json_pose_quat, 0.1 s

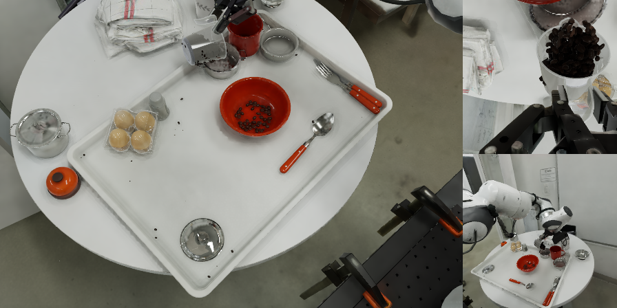R 759 -73 163, 13 67 -73, -97 22 3, 25. Camera 223 331 828, 35 -29 -89, -64 -77 0
{"arm": {"position": [0.759, -0.073, 0.163], "rotation": [0.278, -0.575, 0.731, 0.240], "gripper": 0.025}}

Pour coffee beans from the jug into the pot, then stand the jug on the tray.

{"arm": {"position": [0.761, -0.071, 0.167], "rotation": [0.305, -0.571, 0.717, 0.258], "gripper": 0.000}}
